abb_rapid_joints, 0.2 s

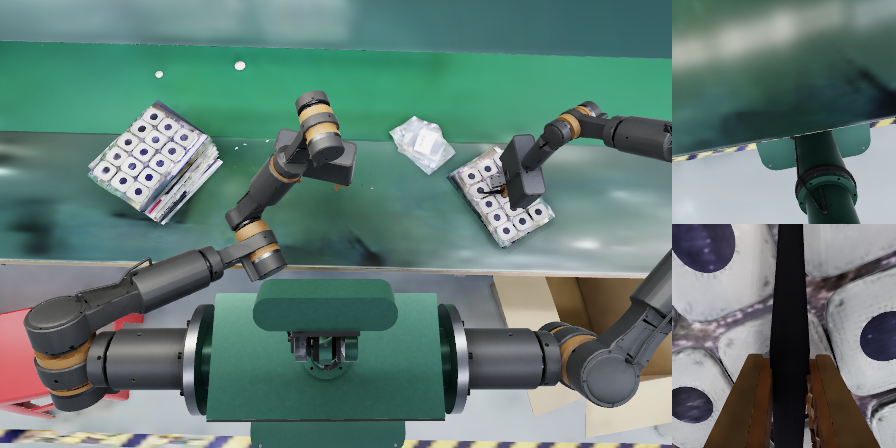R joints 21 50 118 90 -67 44 -63, 413 -433 56, 1 0 -100, 100 7 1, 9. L joints -137 -138 134 -87 -15 148 -61, 357 19 228, 0 -1 -100, -22 -97 1, 72. Camera -45 -5 1122, 33 -1 -94, 0 -100 1
T_ROB_R: MoveAbsJ [21.0,49.9,118.3,90.4,-67.4,43.9,-62.5], vmax, fine, tool0;
T_ROB_R: g_MoveTo 9.1;
T_ROB_L: MoveAbsJ [-136.7,-138.2,133.9,-86.7,-15.1,147.9,-60.8], vmax, fine, tool0;
T_ROB_L: g_MoveTo 71.9;

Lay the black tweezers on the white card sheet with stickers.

T_ROB_R: MoveAbsJ [20.4,49.9,118.0,90.4,-67.7,43.2,-62.4], vmax, fine, tool0;
T_ROB_R: g_MoveTo 25.9;
